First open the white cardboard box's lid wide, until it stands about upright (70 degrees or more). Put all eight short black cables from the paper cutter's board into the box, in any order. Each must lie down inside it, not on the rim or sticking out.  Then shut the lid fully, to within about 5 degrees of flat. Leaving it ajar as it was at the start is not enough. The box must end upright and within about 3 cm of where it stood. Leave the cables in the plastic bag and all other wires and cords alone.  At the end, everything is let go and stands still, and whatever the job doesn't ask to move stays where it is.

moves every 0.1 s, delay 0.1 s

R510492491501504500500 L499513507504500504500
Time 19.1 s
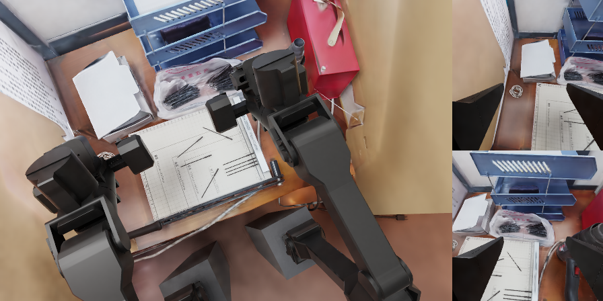C577 R507636317468567567591501542087 L438635283466566567589500546086

R521485483501507500500 L498526514507500507500
R533476473502511500500 L496542524511499511494
R541471469502514500500 L495550529515499514494
R543468465503515501500 L495556531516499516495
R544468465503515501500 L496555530516499516500
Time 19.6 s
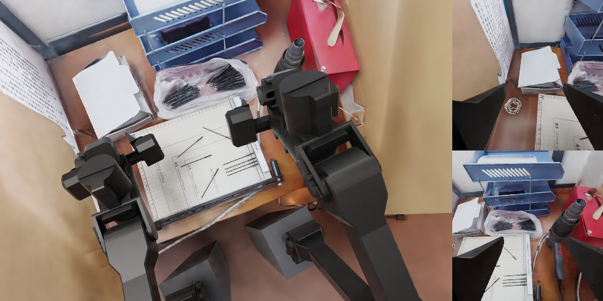C577 R520626306479565573596500528086 L437654293456547576588506548079

R543469465503515500500 L495550528512499512500
R543469465502515500500 L495547526509499509500
R543470465502515500500 L494538521504499505500
R543470465503515501500 L496532516
R534475471503512500500 L497515509
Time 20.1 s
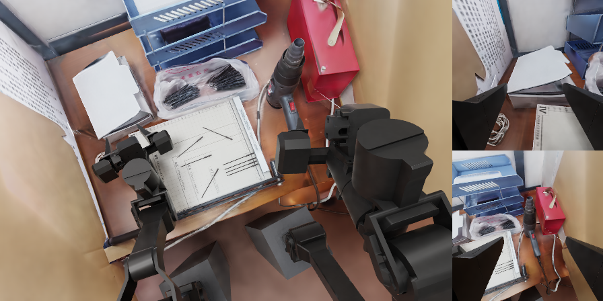C577 R541610288499561579600500501086 L434677305448526582586513550077

R526480477502509500500 L499505503
R513490488501504500500 L500498501
R504497496
hold
hold
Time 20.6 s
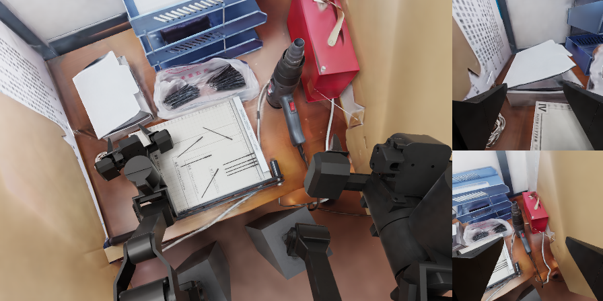C577 R549603279507557582600501491086 L434680306448527581586513550077

hold
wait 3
L495506511501501500500
L489510521
L486509526
L486505527
